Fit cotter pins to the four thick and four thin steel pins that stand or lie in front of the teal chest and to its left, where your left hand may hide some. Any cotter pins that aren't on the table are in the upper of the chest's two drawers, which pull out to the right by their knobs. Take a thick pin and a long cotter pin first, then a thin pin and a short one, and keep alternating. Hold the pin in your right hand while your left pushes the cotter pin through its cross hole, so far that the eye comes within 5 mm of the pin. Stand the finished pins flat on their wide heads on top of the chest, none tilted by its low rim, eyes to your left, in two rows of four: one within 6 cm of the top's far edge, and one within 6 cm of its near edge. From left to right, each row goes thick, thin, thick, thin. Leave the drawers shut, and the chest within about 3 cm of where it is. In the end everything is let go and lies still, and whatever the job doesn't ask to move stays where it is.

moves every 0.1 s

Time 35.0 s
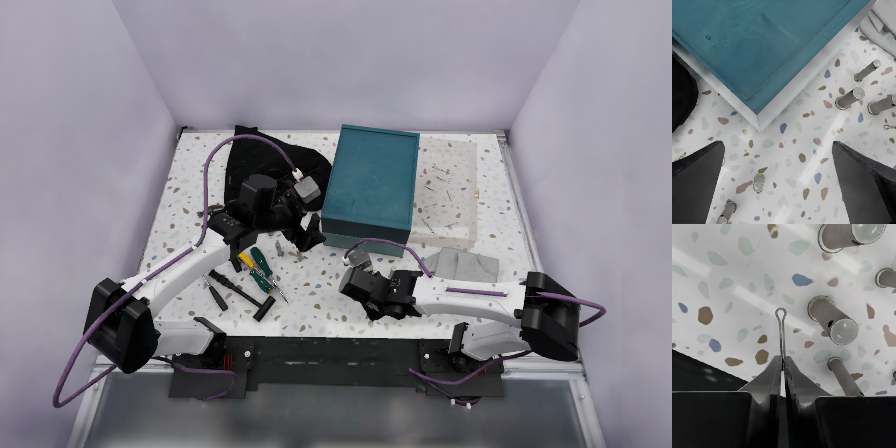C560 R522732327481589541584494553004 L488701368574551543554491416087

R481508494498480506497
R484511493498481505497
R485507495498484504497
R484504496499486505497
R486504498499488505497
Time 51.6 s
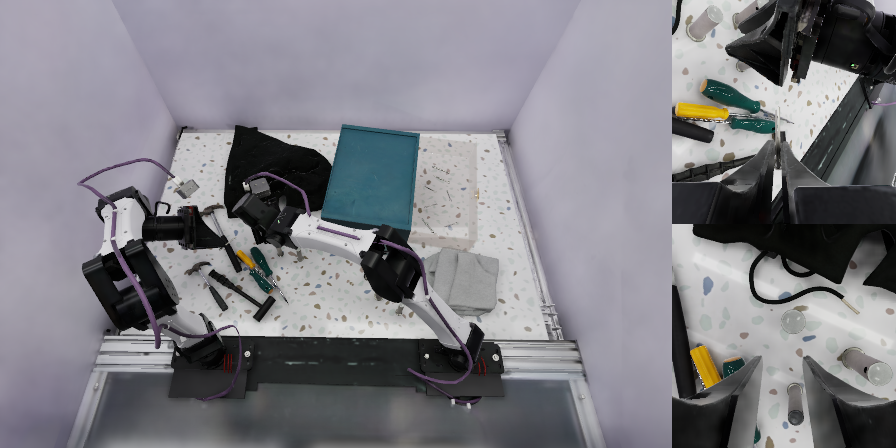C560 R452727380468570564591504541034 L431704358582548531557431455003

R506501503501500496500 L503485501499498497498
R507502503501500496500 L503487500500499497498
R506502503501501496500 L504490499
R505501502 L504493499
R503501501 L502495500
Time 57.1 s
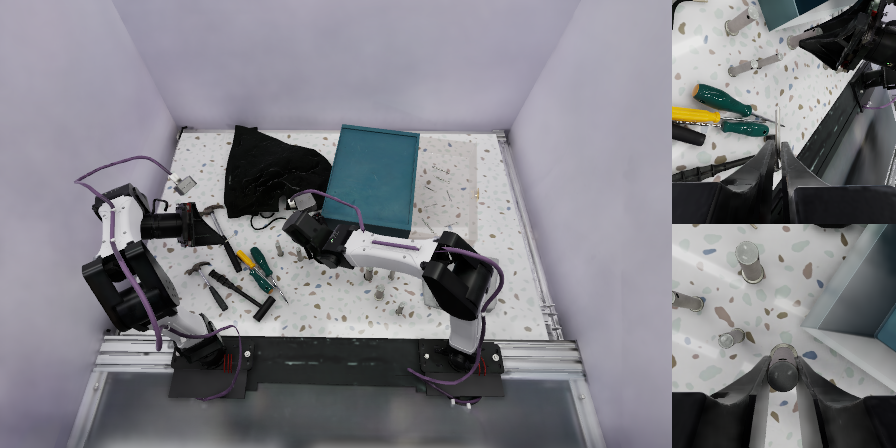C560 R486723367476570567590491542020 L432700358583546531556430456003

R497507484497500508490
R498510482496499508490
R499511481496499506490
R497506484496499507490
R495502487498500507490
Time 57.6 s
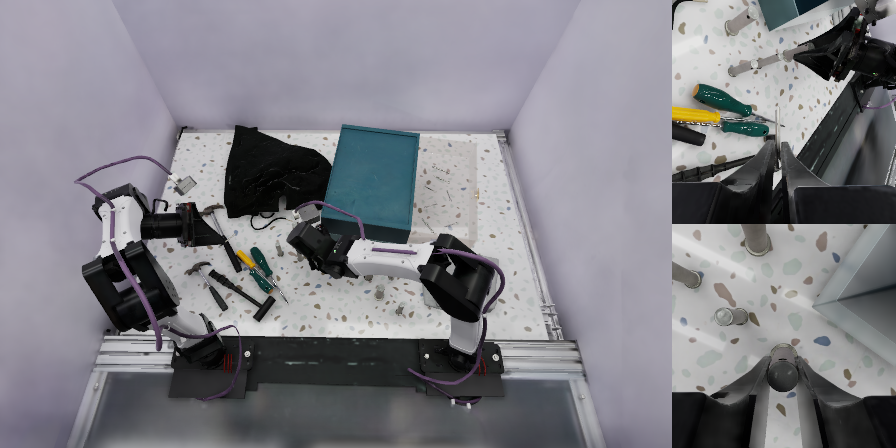C560 R487730362474573563590495543020 L432700358583546531556430456003

R495500489499500506490
R496499490500500506490
R497499490500500505490
R498500491500500505490
R498499491500500504490
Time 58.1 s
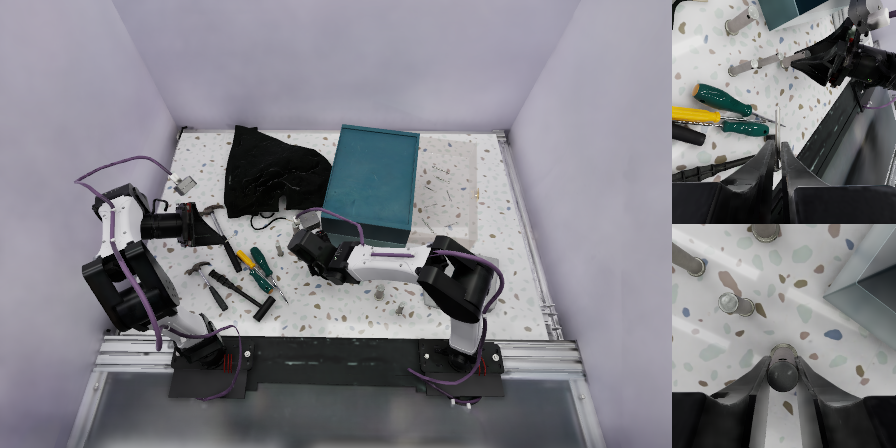C560 R487733360472573563590497544020 L432700358583546531556430456003

R498499492501500504490
R498497493501501504490
R498495495501501504490
R499493497500502504490
R500493498500502503490
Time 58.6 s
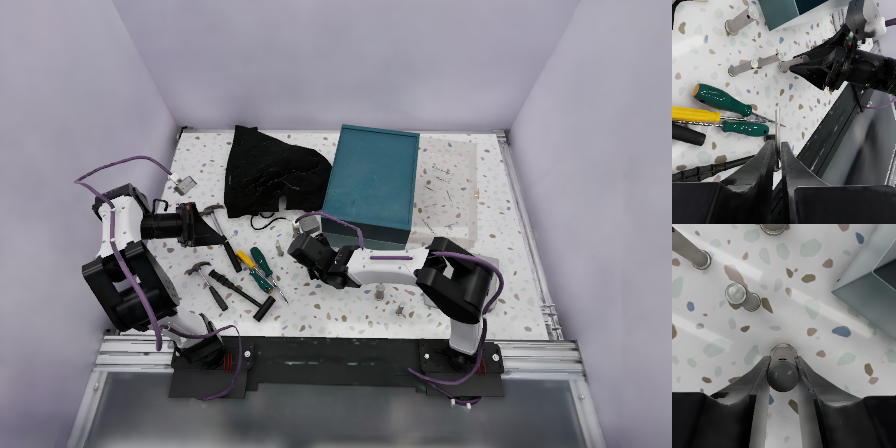C560 R486734358470572563589498545020 L432700358583546531556430456003

R501493498500502503490
R501493498500501503490
R501494499
R501495499
R500498499
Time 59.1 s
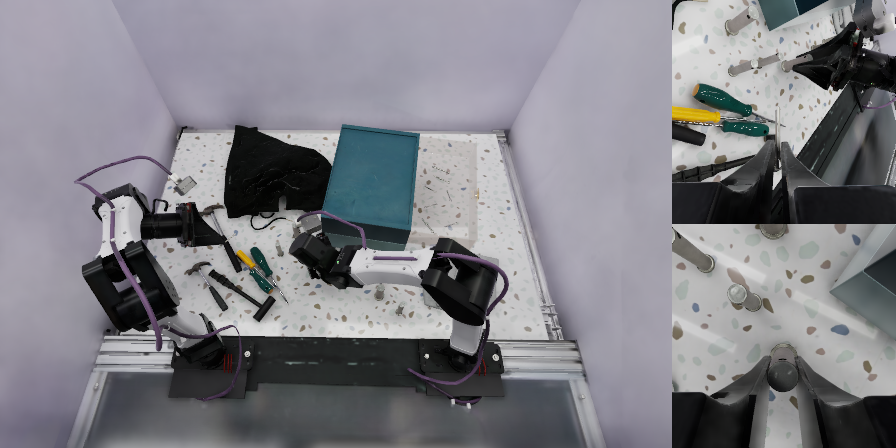C560 R486732358469571563590500544020 L432700358583546531556430456003

hold
R500502499
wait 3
R499503500
R498506499
R498508499
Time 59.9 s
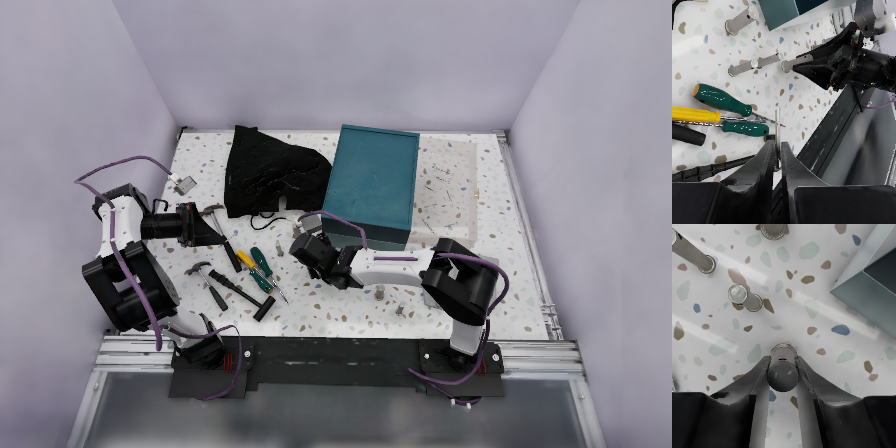C560 R486732358469571563590501544020 L432700358583546531556430456003

R499511499
R500513499
R500514500
R500513500
R500512500
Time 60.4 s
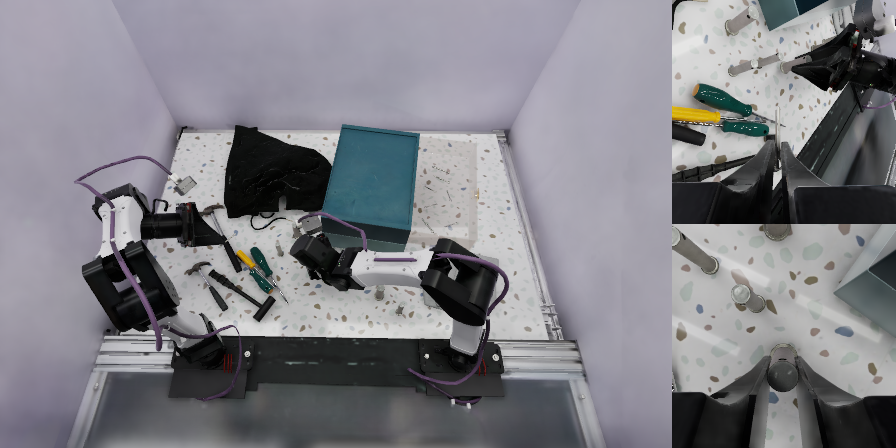C560 R485733358467570564590502544020 L432700358583546531556430456003

R501512499
R501513499499500497490
R502512499499500497527
R502510499499500497527
R502504500500500499525
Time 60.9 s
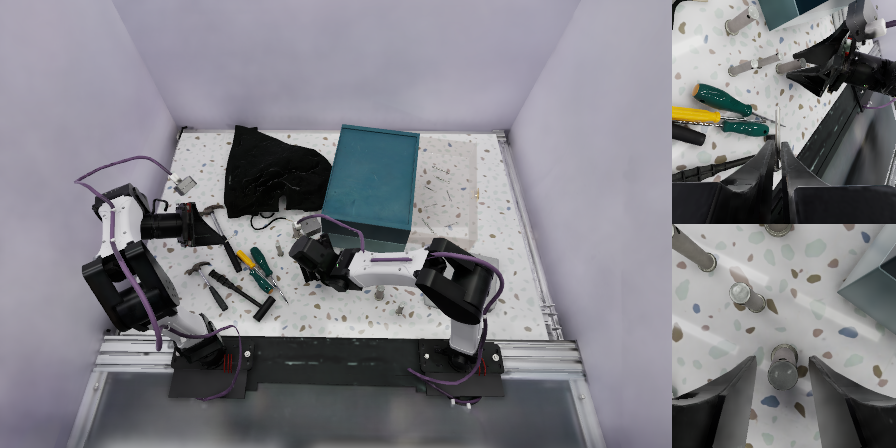C560 R485735358468570564590501544045 L432700358583546531556430456003

R502503499
R503504499
R504504499
R504503499
R503503499
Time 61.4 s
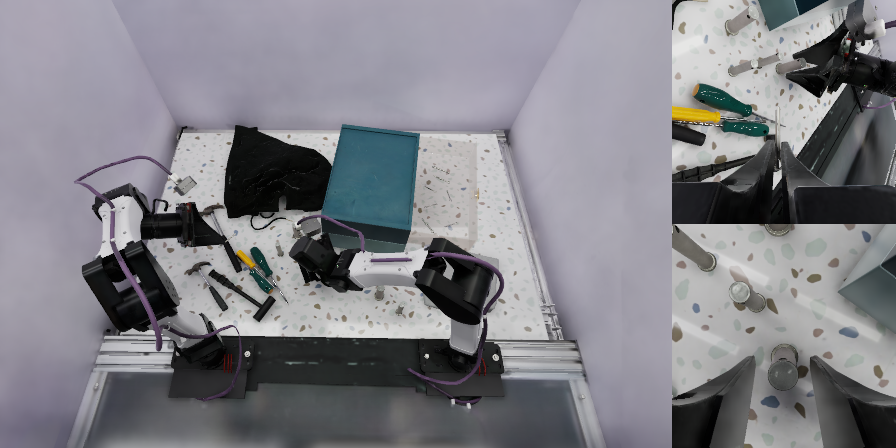C560 R485735358468570564590501544046 L432700358583546531556430456003

R502502500
R503499498
R503497497
R504495495
R505493494
R505494495504502501500
R504494496509503504500
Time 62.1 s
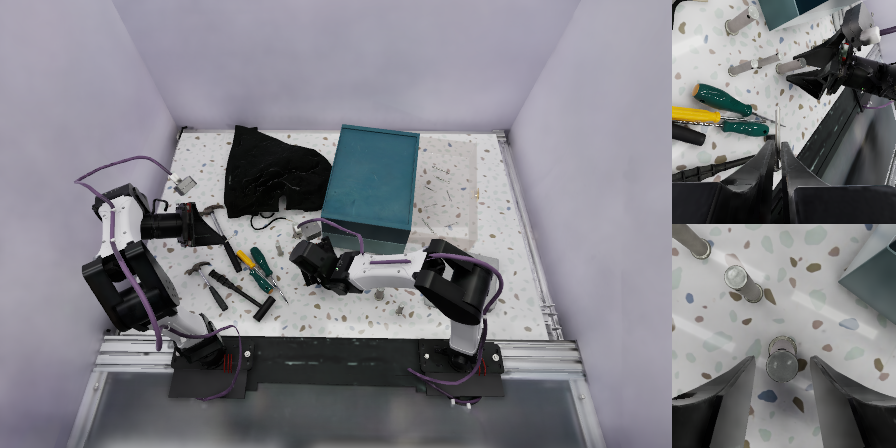C560 R487737356470571564589498545046 L432700358583546531556430456003

R502492498514504508500
R497487502517504512500
R492480507519505515500
R490477509520505516500
R491479509520505515500
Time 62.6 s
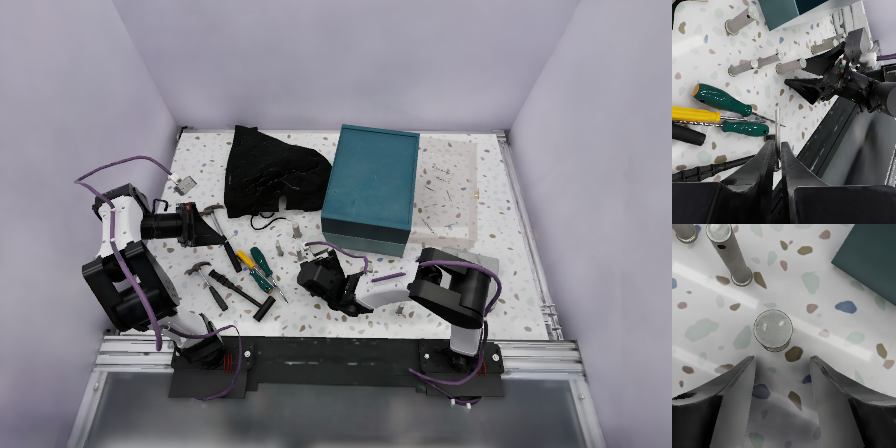C560 R489741353468558575591496542046 L432700358583546531556430456003

R491480509520504515500
R492483509520504514500
R493487508520504513500
R494489506520505512500
R494488505520505512500
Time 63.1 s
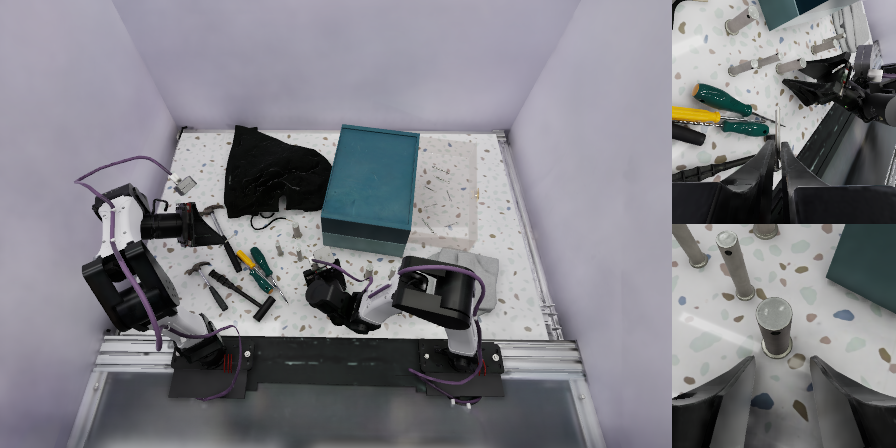C560 R488741353465537586592498538046 L432700358583546531556430456003

R495486506515504509500
R497486506510502507500
R497487505506501504500
R497489504504501503500
R498492503503501502500
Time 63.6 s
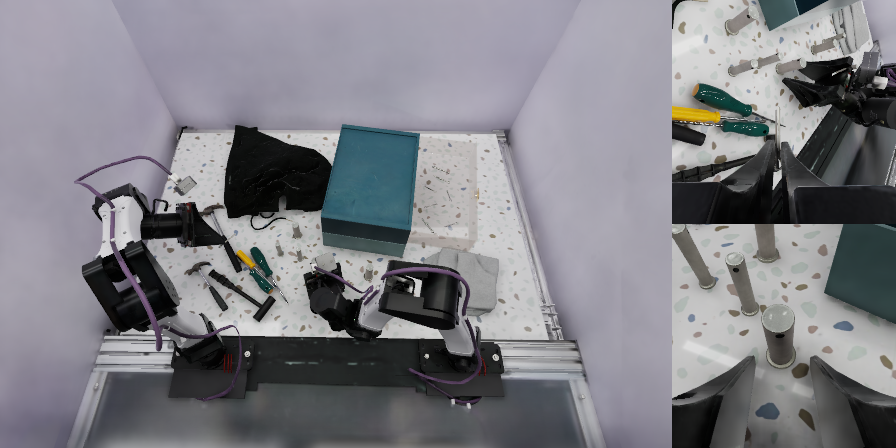C560 R487739354465525590593500536046 L432700358583546531556430456003

R499495503
R498496502
R498498501
hold
hold
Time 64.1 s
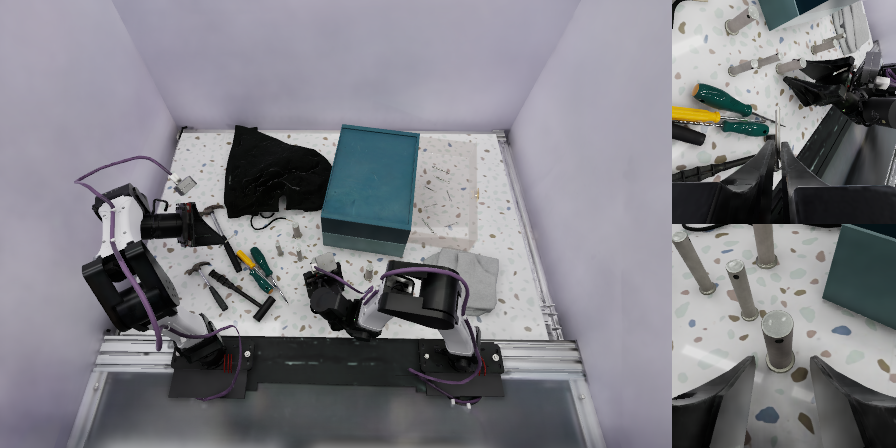C560 R487738355466524591594499535046 L432700358583546531556430456003

hold
hold
hold
hold
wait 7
R499502504499500500488 L508495503506504504498
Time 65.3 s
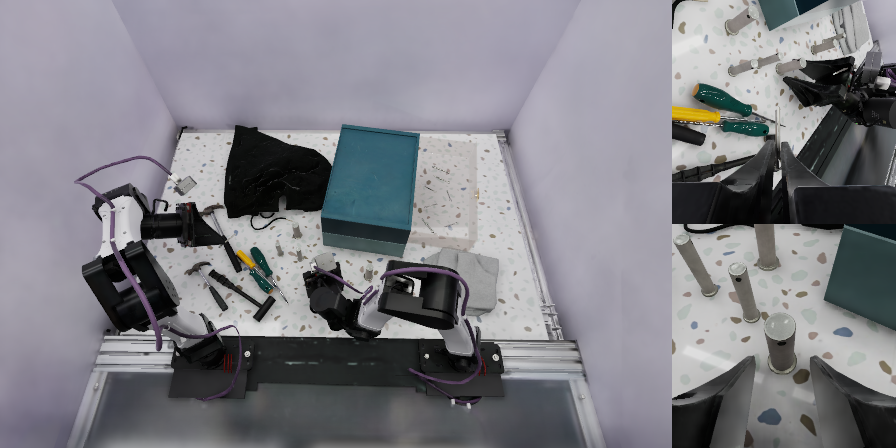C560 R487738355466523591594500535044 L432700358583546531556430456003

R497503509499500500488 L515490505512508508498
R496504511499500500492 L521485507519512511498
R496505512 L525482508523514512498
R498504509 L524482511524514511498
R499502505 L522483513524514510498
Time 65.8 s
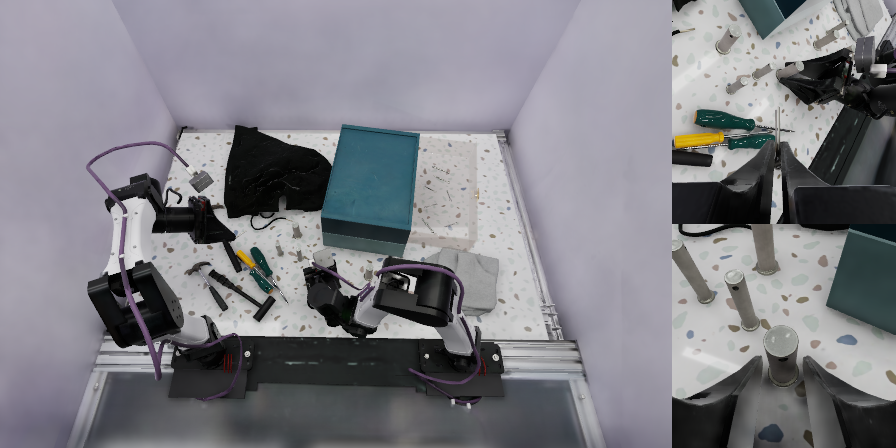C560 R486739357467524591594500534034 L440696359583548528554446435003

R499501502 L523483514525514509498
L523481515526514509498
L524479516528515509498
L525478516528515510498
L525478517529514510498
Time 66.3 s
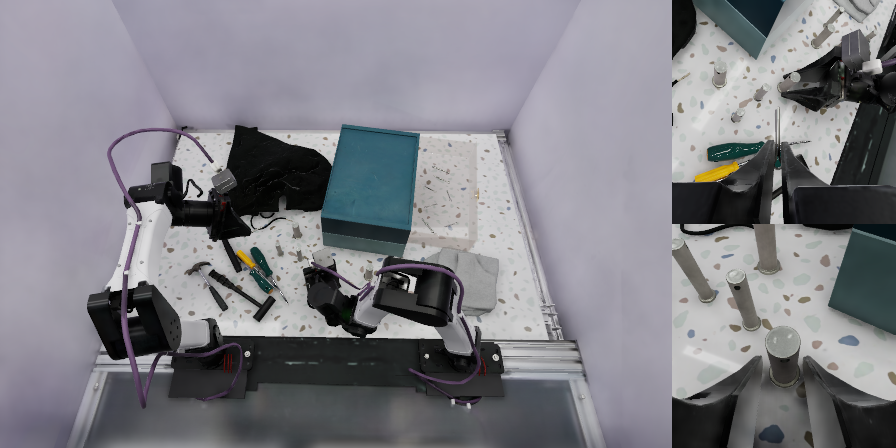C560 R485739358466524591594500535034 L451693360584549523542468415003

L525476519530514510498
R500499501500499500466 L526475520531514509498
R500499500500500500466 L527475520531514509498
R500499500500500500479 L528475521532513509498
R500499500500500500481 L528473521534513509498
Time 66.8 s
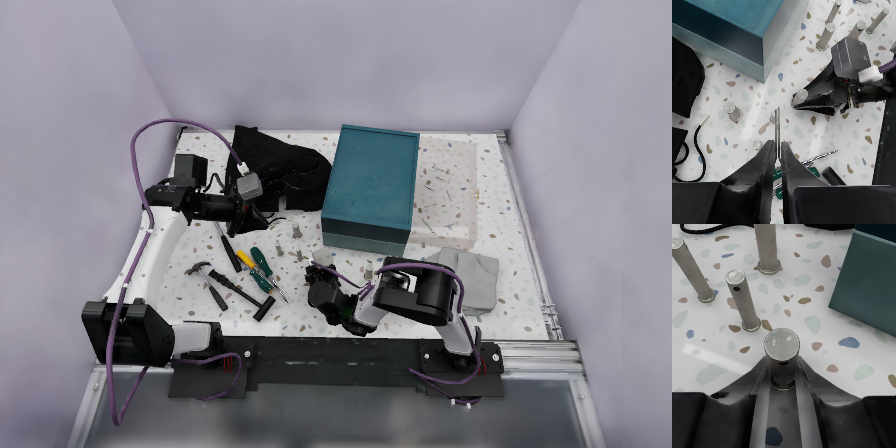C560 R485739358465525590593500536020 L462690362584551520526495404003

R500499500500500500481 L528471522535513509498
R500499500500500500481 L528470522535513509498
R502486499500499501490 L528470523535513508498
R503472498500497502490 L528469523535513508498
R506458500500492504490 L525471522533512507498
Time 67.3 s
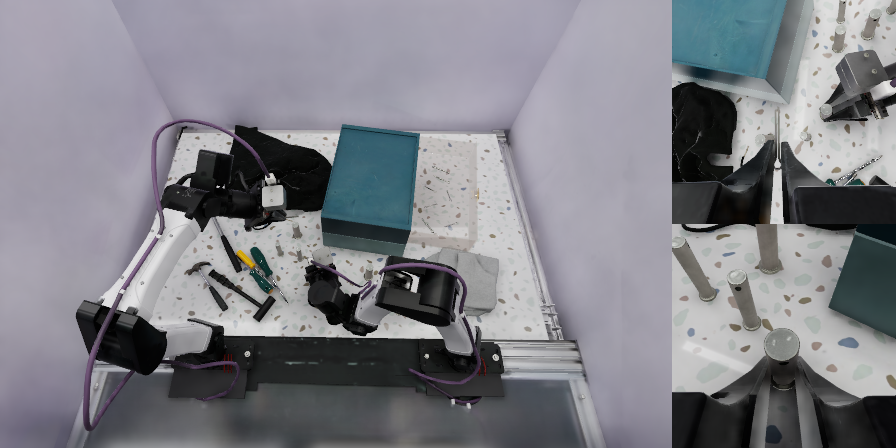C560 R485737358464526590593499538020 L472685365582553520507526404003

R509446501501488506490 L523471522530511506498
R511446503501486506490 L519474522527510505498
R511450503501482505490 L519476521526510506498
R510455501501479503490 L520475520527511506498
R509465498501480502490 L519475518525510505498
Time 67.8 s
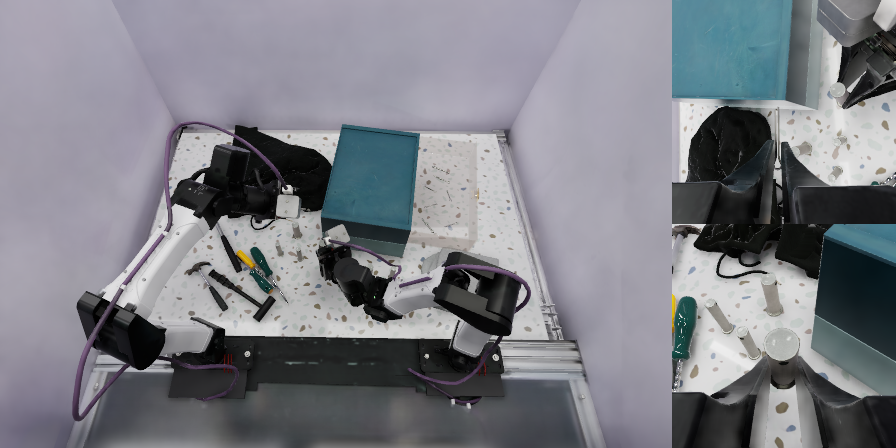C560 R491718361449521583586506551020 L479682368581555520491546412003

R508463497501479503490 L518475518525510504498
R507463495501478503490 L517475518525510504498
R509462496501478504490 L518475517525511504498
R511458498501478505490 L519474517525511504498
R510458498500477506490 L519474517526511503498
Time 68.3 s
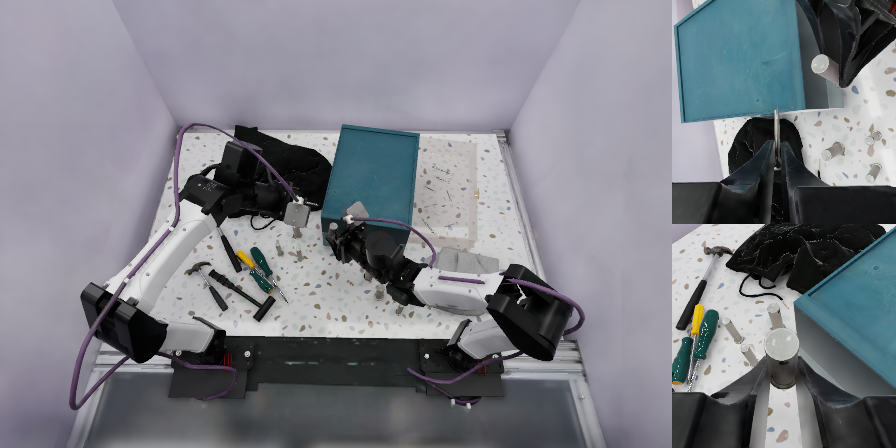C560 R497704365433518572574510566020 L483680370580557520476560424003

R508459497500477506490 L519475517525511502498
R500466494500482505490 L515476515521508501498
R495464496502481507490 L516476514521509499498
R494464499503480507490 L516476512521509498498
R498464504504481508490 L517476511521510497498
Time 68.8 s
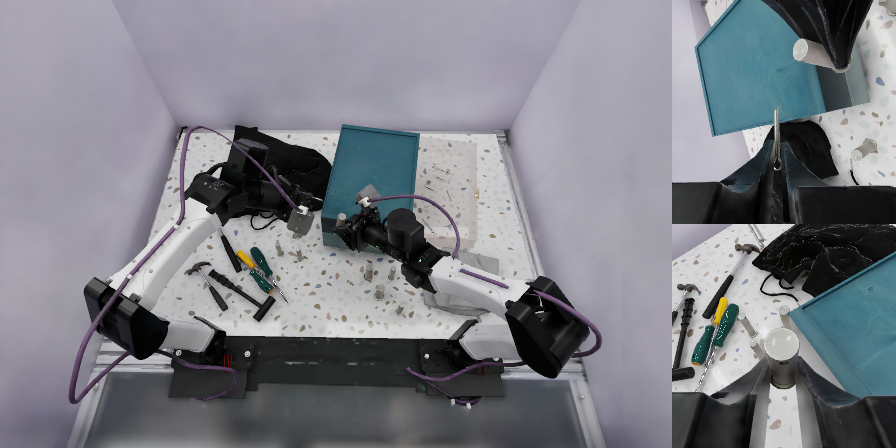C560 R502697367421518558561516578020 L487679372580556521467570437003

R498464506505483508490 L517478509519510497498
R492471498505486506490 L514482508515507497498
R491477497504486506490 L512484506512506497498
R493478498504487506490 L511486505509504497498
R496477503505488506490 L510488504507504497498
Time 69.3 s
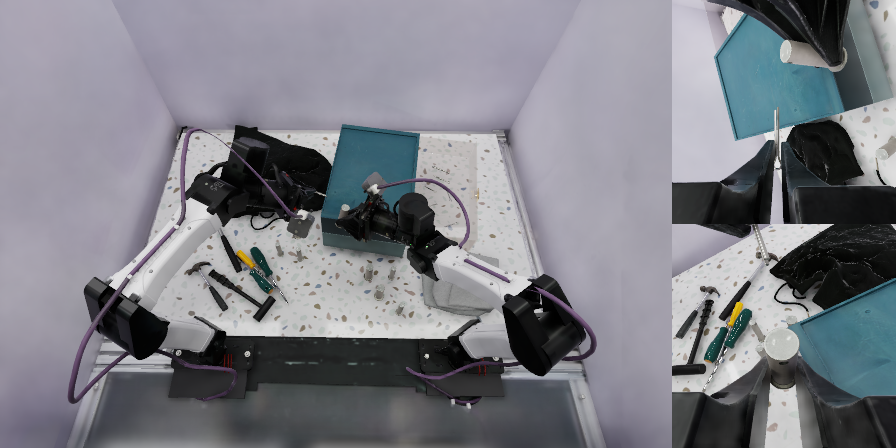C560 R502694370414515548550519584020 L488676374581554522464576446003

R496474505506489507490 L509488503506503497498
R494471503507489507490 L509489503506503497498
R494470503507489508490 L508489503505503497498
R495471502507491507490 L506491502504502498498
R495473501507493507490 L504494502
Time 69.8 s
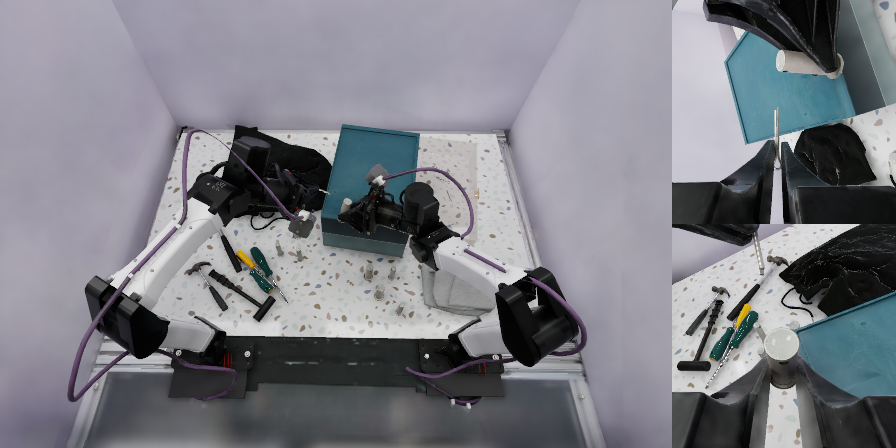C560 R503691372409512541542521588020 L490675374583551522464579450003

R494476499507495506490 L502495501
R494478499506496505490 L501495501
R495479500506497505490 L499496501
R495480500505498504490 L499496500
R496482501505498504490 L499497500
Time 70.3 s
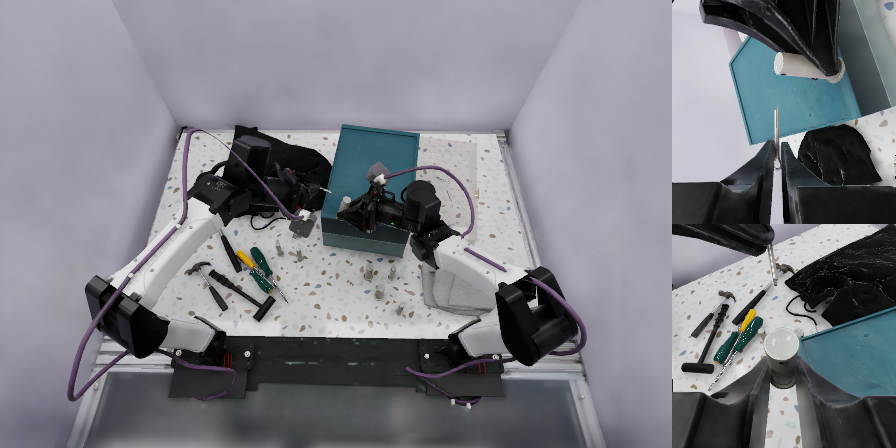C560 R502688372408508538539519590020 L491674375583551522465580451003

R497487500503499503490
R498494499
hold
L499502499
R500502499 L499502499
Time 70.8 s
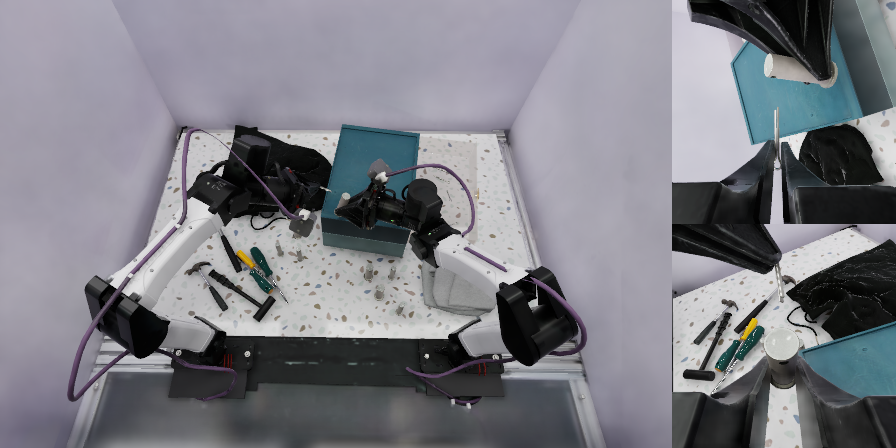C560 R502685372407505538538517591020 L491673375583550523465580451003

R500502500
R500502500
R500502500
L499502499
R500502500
hold
R500502500
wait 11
L504500498
L507501497499500499498
L510501497
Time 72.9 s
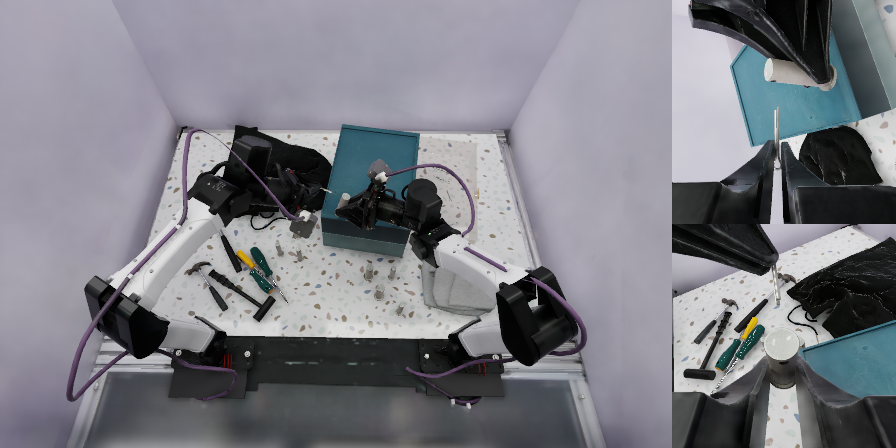C560 R502686372407506537538518591020 L492674374584551521464580452003

L508501498
L508499500
L508499501500499498498
L510499501
L509499502
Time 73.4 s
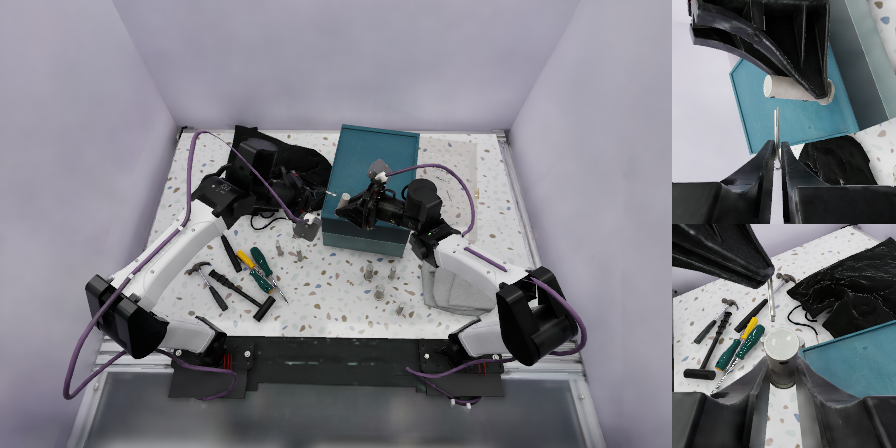C560 R502686372407506537538518591020 L494674372584550520464580451003

L507499503
L504499504
L502500505
L502500504
L502501504
